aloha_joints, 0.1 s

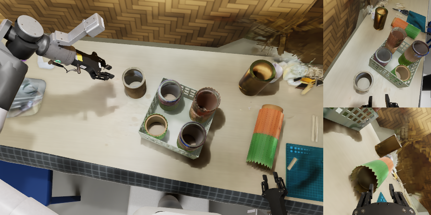R joints -66 -3 33 -114 -44 -42 -1, 197 -342 116, 96 9 -27, 28 -50 82, 37. L joints -106 63 108 -77 -51 30 -75, 478 265 312, 8 -59 -80, -93 -34 16, 30. Camera 173 61 1010, 27 3 -96, 10 -100 0
[-1.850, 1.099, 1.881, -1.343, -0.897, 0.519, -1.306, 0.43, -1.154, -0.053, 0.570, -1.994, -0.767, -0.742, -0.021, 0.53]

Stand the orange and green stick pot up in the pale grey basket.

[-1.850, 1.099, 1.881, -1.343, -0.897, 0.519, -1.306, 0.43, -1.132, -0.061, 0.541, -1.946, -0.946, -0.748, -0.201, 0.52]
